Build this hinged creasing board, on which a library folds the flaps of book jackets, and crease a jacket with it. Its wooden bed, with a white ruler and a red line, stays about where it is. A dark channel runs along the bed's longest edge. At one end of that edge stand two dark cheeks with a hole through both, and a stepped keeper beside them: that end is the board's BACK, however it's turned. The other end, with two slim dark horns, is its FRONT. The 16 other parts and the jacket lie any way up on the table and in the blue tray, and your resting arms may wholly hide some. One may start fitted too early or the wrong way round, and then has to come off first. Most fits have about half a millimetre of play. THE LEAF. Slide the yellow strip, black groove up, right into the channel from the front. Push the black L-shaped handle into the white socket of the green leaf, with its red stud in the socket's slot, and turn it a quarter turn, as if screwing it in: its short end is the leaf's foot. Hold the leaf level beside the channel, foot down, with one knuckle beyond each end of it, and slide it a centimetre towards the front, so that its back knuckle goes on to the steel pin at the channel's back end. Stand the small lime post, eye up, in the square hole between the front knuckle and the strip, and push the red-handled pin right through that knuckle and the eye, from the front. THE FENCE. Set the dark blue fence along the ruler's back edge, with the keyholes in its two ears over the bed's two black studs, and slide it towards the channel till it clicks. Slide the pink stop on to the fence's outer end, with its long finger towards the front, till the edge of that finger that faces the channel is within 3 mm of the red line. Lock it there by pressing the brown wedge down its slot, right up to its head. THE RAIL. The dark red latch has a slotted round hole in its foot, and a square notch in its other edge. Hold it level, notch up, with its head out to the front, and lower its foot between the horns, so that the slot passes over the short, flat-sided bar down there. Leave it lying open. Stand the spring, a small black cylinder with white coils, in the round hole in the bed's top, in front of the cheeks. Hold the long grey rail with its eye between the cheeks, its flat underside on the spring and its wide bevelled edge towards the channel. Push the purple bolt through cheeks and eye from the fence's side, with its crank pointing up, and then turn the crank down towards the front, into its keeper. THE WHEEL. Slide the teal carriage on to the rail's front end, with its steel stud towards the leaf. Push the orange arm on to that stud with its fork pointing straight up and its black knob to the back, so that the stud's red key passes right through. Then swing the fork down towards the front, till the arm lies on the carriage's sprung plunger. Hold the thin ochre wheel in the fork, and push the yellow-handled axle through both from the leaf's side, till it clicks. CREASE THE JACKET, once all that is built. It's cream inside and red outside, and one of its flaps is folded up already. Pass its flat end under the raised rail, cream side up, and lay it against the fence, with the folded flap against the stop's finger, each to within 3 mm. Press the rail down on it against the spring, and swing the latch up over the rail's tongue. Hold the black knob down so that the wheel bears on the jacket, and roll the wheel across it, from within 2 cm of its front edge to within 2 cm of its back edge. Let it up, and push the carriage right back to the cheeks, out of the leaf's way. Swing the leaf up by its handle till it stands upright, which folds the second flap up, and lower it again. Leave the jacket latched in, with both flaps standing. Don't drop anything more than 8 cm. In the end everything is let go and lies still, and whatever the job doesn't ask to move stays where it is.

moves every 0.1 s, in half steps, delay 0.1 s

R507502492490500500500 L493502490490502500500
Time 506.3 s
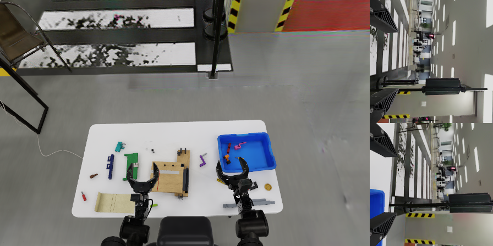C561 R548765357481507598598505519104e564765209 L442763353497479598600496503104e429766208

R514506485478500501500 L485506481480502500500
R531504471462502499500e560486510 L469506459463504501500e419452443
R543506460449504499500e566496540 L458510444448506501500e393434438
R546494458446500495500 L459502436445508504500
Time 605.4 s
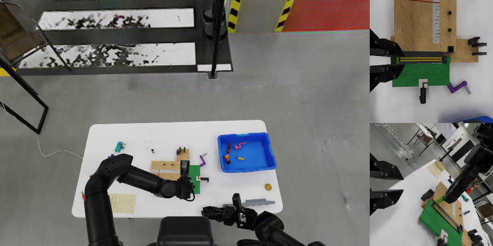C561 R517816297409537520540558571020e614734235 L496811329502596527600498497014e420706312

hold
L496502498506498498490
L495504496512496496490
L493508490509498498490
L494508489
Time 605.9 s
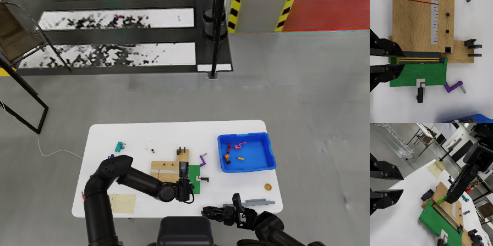C561 R517816297409537520540558571020e614734235 L495811329504595532600497499014e420706312

L498504497
L499504498
hold
hold
hold
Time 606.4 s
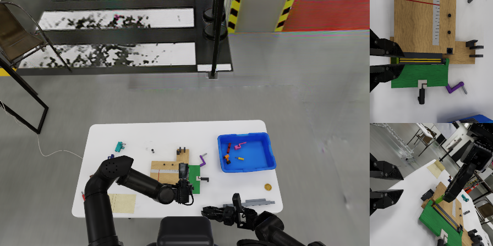C561 R517816297409537520540558571020e614734235 L495812329503594533600497499014e419707312

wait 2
L502504499502500499490
L502506499
L499510496
L502512499
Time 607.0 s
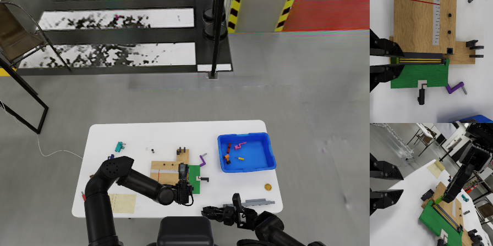C561 R517816297409537520540558571020e614734235 L495813328504594533600496499014e420708312

L500518500
L500522500
L499524498e501528494
L499522498e498528494
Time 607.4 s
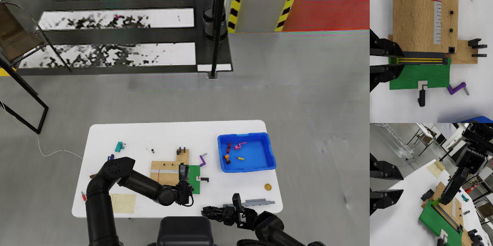C561 R517816297409537520540558571020e614734235 L495816328504594534600496498014e420710312

L499514498
L502510499
L503512500
L503512500
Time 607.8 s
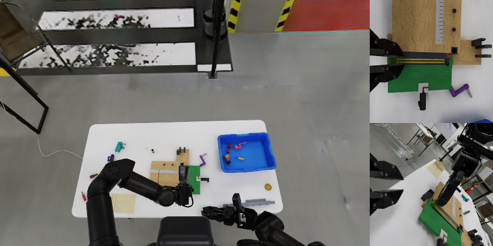C561 R517816297409537520540558571020e614734235 L495819328504594533600496499014e420713311

L500512500
L502512499
L502508499e496516495
Le496512495
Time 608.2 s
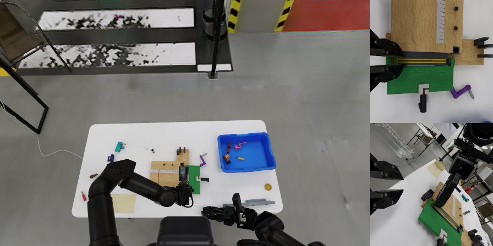C561 R517816297409537520540558571020e614734235 L495822328504594533600497499014e421715311

hold
hold
hold
L503498500500500500514
L503498500500500500509
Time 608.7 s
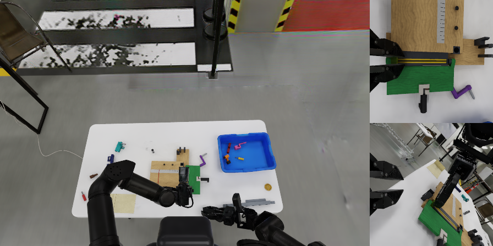C561 R517816297409537520540558571020e614734235 L495822328504594533600497499014e420716310

L500498500500500500507
hold
hold
hold
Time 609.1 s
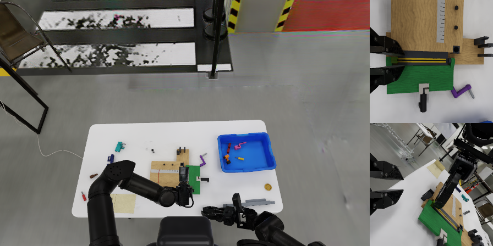C561 R517816297409537520540558571020e614734235 L495822328504594533600496499021e420716310

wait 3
L499492498
L498486494
L500472490
L502462489
L503460490
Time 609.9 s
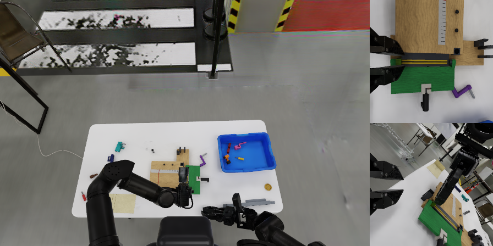C561 R517816297409537520540558571020e614734235 L494818326503594533600497499021e419714310

L501464492
L502478496
L503490500
L502496503
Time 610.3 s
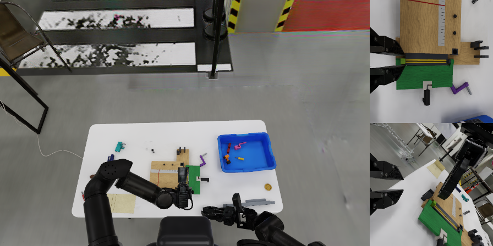C561 R517816297409537520540558571020e614734235 L494813324504594533600497498021e417712310

L502498503
L502498503e495508496
hold
hold
hold
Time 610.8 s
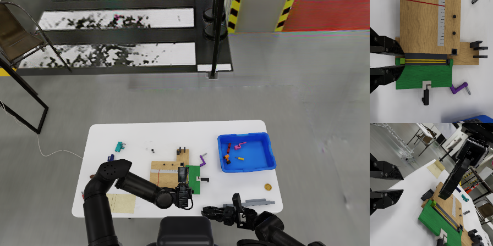C561 R517816297409537520540558571020e614734235 L494813325504594533600497499021e417712310

hold
L482500499500508500518
L463500498500518503518
L421500495499536508514
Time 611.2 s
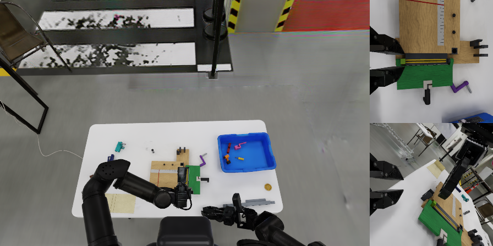C561 R517816297409537520540558571020e614734235 L493813324505594533600496494029e414710309

L395500494500552510505
L374500495500554513500
L371498495500554513500
L372498497500556513500
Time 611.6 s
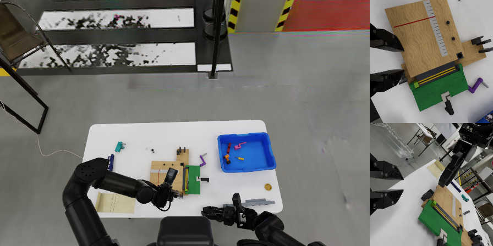C561 R517816297409537520540558571020e614734235 L473813322511595529591502459038e399698304

L372498494500556513500
L374498495500554513500
L372500494500554513500
L372500494500554513500
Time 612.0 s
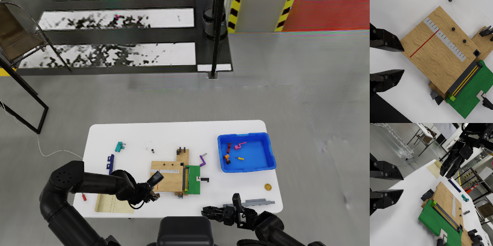C561 R517816297409537520540558571020e614734235 L449813320516596522565507424038e387687293

L374500493500554513500
L376498491500554513500
L373500488500552513500
L374500490498552511500e466480438
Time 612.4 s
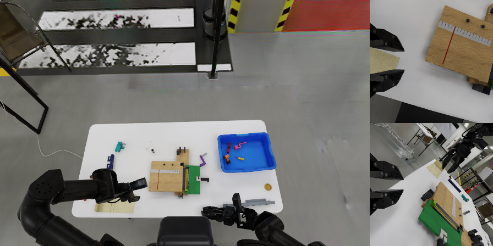C561 R517816297409537520540558571020e614734235 L424813318516598515527511404038e378680282

L373500488498552511500e474482449
L374500490500552513500
L370502488500554513500
L370502488498556511500
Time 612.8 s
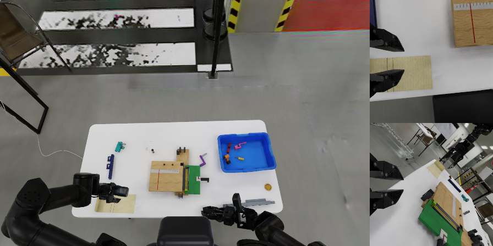C561 R517816297409537520540558571020e614734235 L400813316513599509486511402038e374676273

L368502488497554512500
L369502489498554514500
L370504488498554514500e493522500
L371504485497554512500e492528503
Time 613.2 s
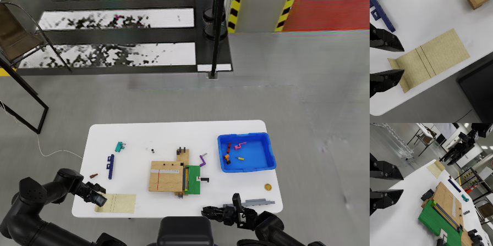C561 R517816297409537520540558571020e614734235 L375813314507600503446507416038e374676274

L376502491499554508500
L398510495499544508500
L420518493499534508500
L461520495498518504500
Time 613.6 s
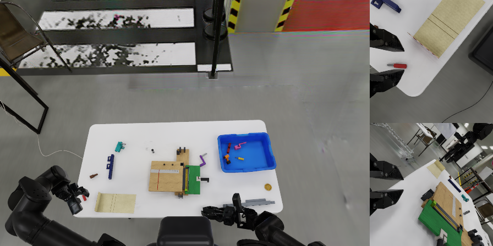C561 R517816297409537520540558571020e614734235 L352814312501600501419502441038e374682276

L488520497
L503512500
L503506500
hold
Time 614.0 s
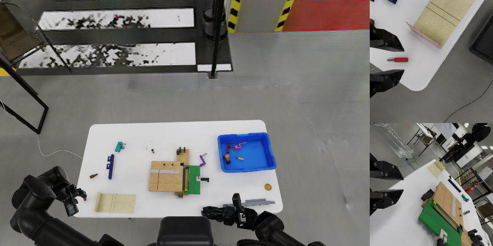C561 R517816297409537520540558571020e614734235 L349817311500600499417500445038e374685278

hold
L502524503
L504542505
L503546498
L502538499
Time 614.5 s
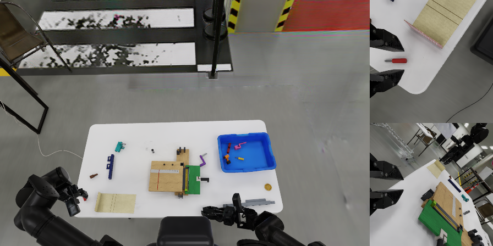C561 R517816297409537520540558571020e614734235 L349822312500600500417500445038e375688280

L502524499
L503518500
L501518502
L501518502
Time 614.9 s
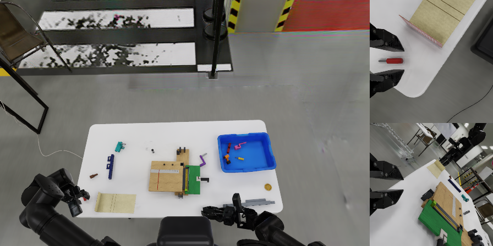C561 R517816297409537520540558571020e614734235 L349827312500600500417500445038e376693281

L500518500
L502516499
L502516499
L500516500
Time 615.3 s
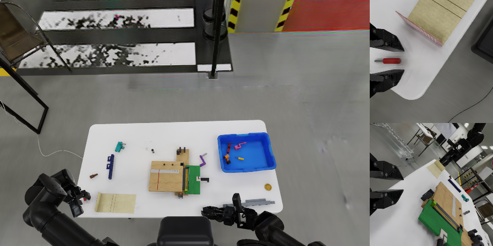C561 R517816297409537520540558571020e614734235 L349830312500600500417500445038e376695283

L501510502
L500504500
hold
hold
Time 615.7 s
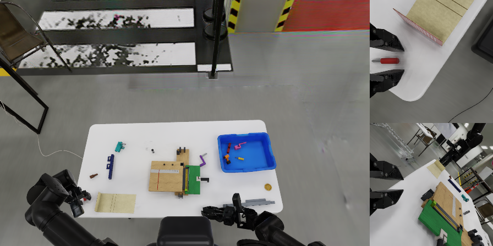C561 R517816297409537520540558571020e614734235 L349832312500600500417500445038e377697283

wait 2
L501500502502500499462
L501500502502500499462
L499500498500500500471
L500500500500500500488
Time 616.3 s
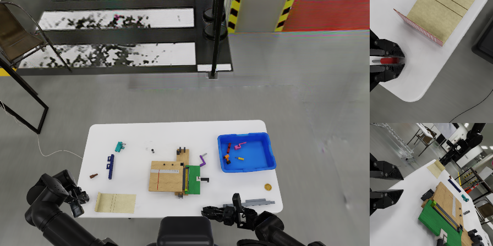C561 R517816297409537520540558571020e614734235 L349832312500600500417500445012e376697283

L500500500500500500488
L500500500500500500488
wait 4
R506500498493492500500 L500488500
R514500495486484501500 L502478499
R527502499475472494500 L513452498
R535504496466460491500 L526430495500502500490
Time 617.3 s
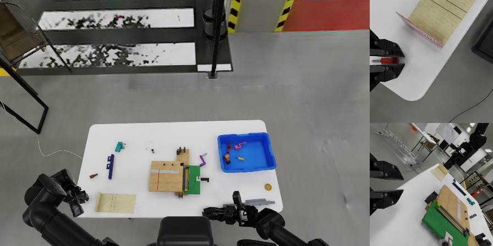C561 R519817294408538508533565568020e614735238 L350829312500600500417500445012e376693281

R538498507468456484500 L560414500502508499490
R533498510470456477500 L587410499502510499490
R530494510473460471500 L609416498503512498490
R527496509473462465500 L615422496503514498490
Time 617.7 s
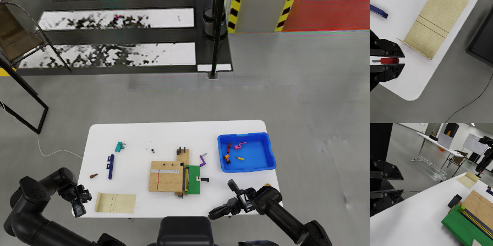C561 R527818291418548469523578558020e610738253 L362813310499600499414499450012e374678274

R526498505476468458500 L622436493502514499490
R524498505478474451500 L624444491502514499490e510452477
R517496502485484461500 L632460488500516497490e508470484
R508494504492490473500 L635468493500516497490
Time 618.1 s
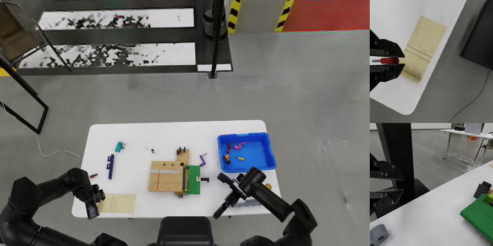C561 R534818291443561445537579549020e603739269 L386801309499600500409499458012e377666270

R507500502495496486500 L638478490500516497490
R497498502 L638486490500518497490
L639494485499518498490
L639496485499518498490
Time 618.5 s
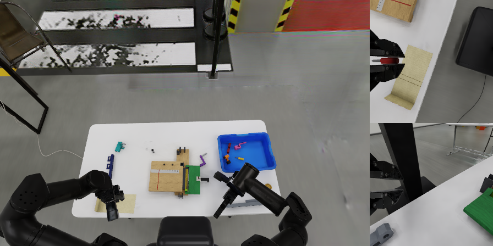C561 R535818291450564441543577548020e601739274 L412797308499600501405500469012e380664274

L641500481499518498490e534528567
L640504482499518498490e546530578
Re503488508 L641510481498518497490
Re504486509 L640516482498518497490
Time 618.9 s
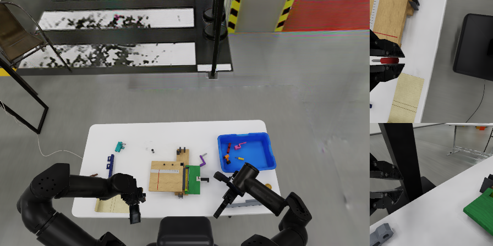C561 R534818291450564441542577548020e601738275 L440797306500600501402500479012e389669288

R505500504 L635526480499518498490
L633536480497518500490
L628550480497516500490
L625560486499514498490
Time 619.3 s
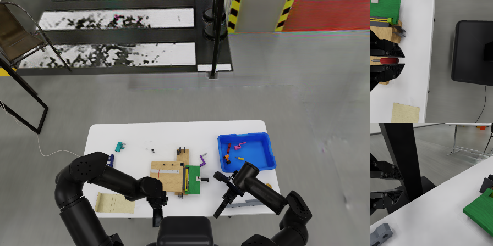C561 R534818291451564441542577548020e601737276 L466802304500600501400500491012e409677305

L616572485497514500490
L609580485497514500490
L584578492499510498490e563604517
Re504486509 L560574497e534602505
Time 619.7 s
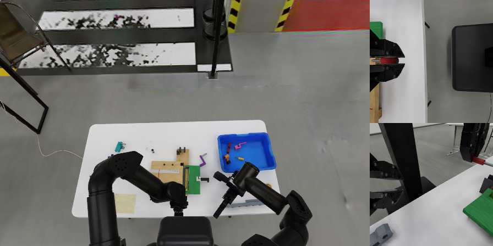C561 R534818291450564441542577548020e601737276 L488816302500600501400500502012e430691314

Re504484509 L530554497497500500490
R505502504 L513532498
L502514503e488528497
L499506498e485522496
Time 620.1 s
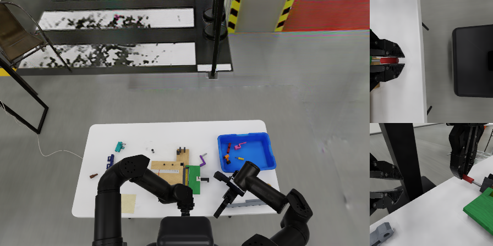C561 R535818292451564441543577548020e601735277 L494825303501600501400501503012e434703314

R496500498 L501502494
hold
hold
hold
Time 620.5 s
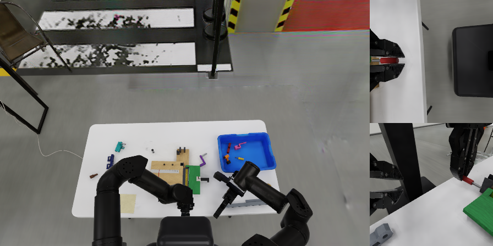C561 R534818291450564441542577548020e601735277 L494826302501600501400501503012e432706314

hold
hold
L499502506
L498502511501500502490
L499502516
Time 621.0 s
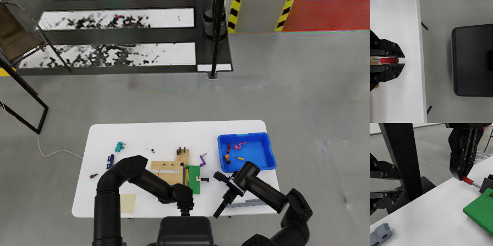C561 R534818291450564441542577548020e601735277 L494826303501600500400501503012e432706314

L498502511e478526494
L500500507e478526494
hold
hold
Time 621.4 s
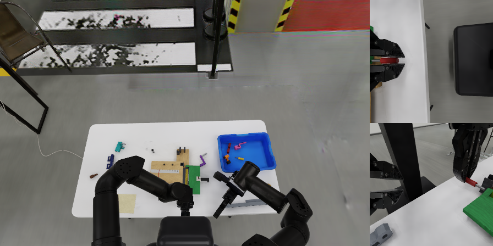C561 R534818291450564441542577548020e601735277 L494826305500600501400500503012e430709313

hold
hold
L500502503503502500490
L499502506
L496502508
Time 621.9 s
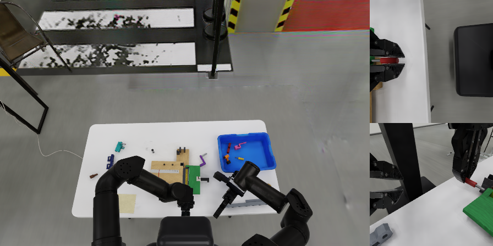C561 R534818291450564441542577548020e601735277 L494826305500600502400500503012e429709313

L497500512e482520493
L498500514e480524493
L502500513
L504500505
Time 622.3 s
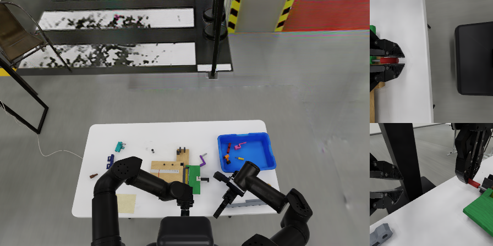C561 R534818291450564441542577548020e601735277 L494826307500600502400499504012e427712313

hold
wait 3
L500500497
L500500490
L499500486
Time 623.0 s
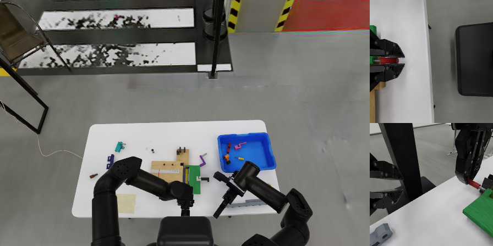C561 R534818291450564441542577548020e601735277 L494826307500600502400500504012e427712312

L498502487e488520494
L497502490e484522492
L502502489
L504500495
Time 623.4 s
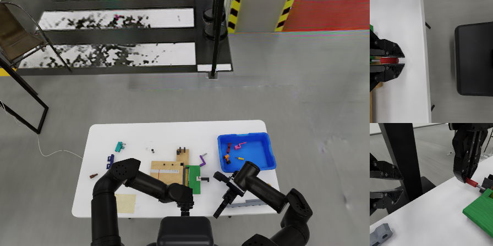C561 R534818291450564441542577548020e601735277 L494826305500600502400500504012e425715312

L500498500
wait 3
L501498502501500504490
hold
Le499506498
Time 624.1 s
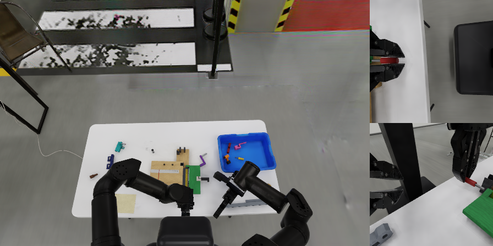C561 R534818291450564441542577548020e601735277 L494826304498600502400498504012e426715312

Le493506498
hold
hold
hold
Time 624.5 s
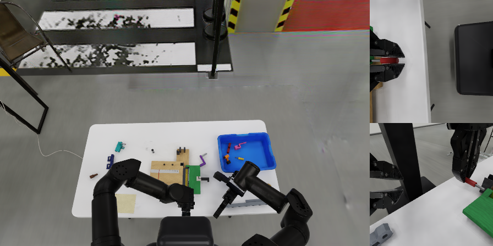C561 R534818291450564441542577548020e601735277 L494826305498600503400498504012e426716311

hold
hold
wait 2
L500500503
L500500507
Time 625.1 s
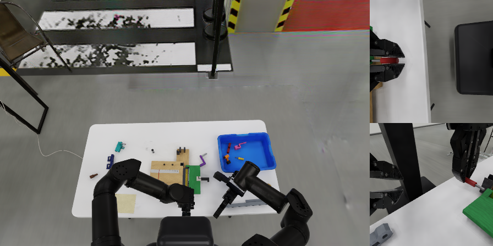C561 R534818291450564441542577548020e601735277 L494826305498600503400498504012e426716311

L500500510
L501500512
L500500510e489512496
L500498510e488516494
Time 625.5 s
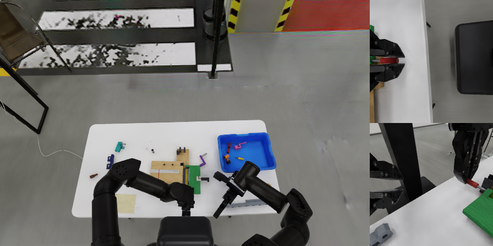C561 R534818291450564441542577548020e601735277 L494826306498600503400498504012e426716311

hold
hold
hold
hold
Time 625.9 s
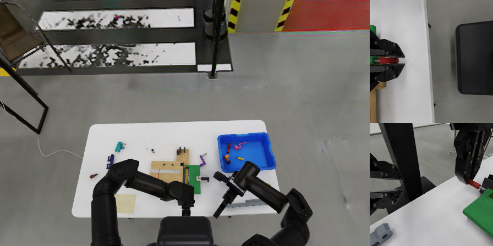C561 R534818291450564441542577548020e601735277 L494826307498600503400498504012e424718311

L498496504
L498490504
L498490504
L500494503
hold
